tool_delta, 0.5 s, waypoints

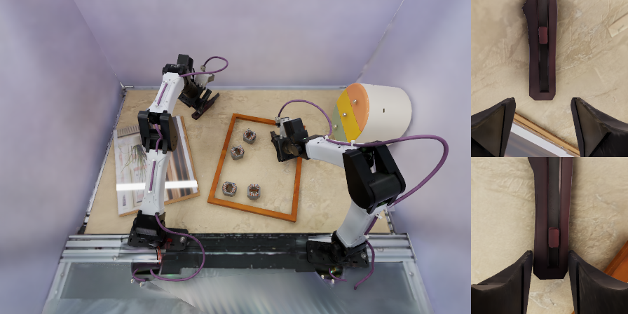R 201 836 473, -14 85 52, 96 -1 28, 36. L -175 796 695, 25 92 31, 80 -1 -60, 58. Camera 856, 0 88 48, 100 0 0

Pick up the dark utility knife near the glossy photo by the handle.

R500500500501501499526 L501501500500500500499
